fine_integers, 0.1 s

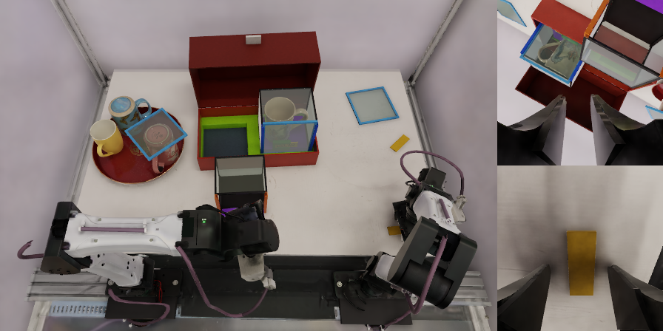R 161 -423 17, 3 -35 -94, -100 -9 0, 61. L 130 9 230, 52 -36 -78, -13 87 -49, 28. Camera -174 9 981, 49 2 -87, 1 -100 -1
16058,-42260,1651,21188,-19416,3894,6050,13007,859,23042,-3470,25492,-6179,2754

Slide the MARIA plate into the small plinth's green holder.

15890,-42265,1454,21179,-19427,3842,5726,13007,859,23042,-3470,25492,-6179,2796
